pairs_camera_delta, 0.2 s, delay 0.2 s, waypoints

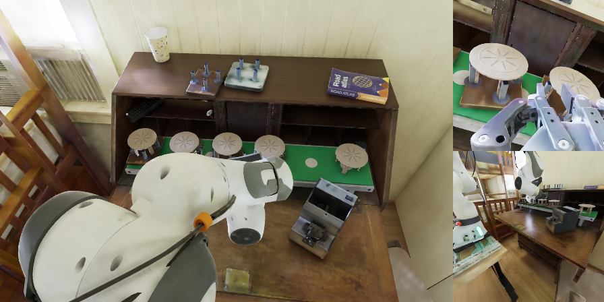R 77 20 958, 10 -50 86, 95 -22 -24, 28. Camera 947, -4 -63 -77

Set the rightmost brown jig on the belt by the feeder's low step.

position x=+9 y=+25 z=+24 rotation rx=+6.0 ry=-3.7 rz=+12.8 grip=+1
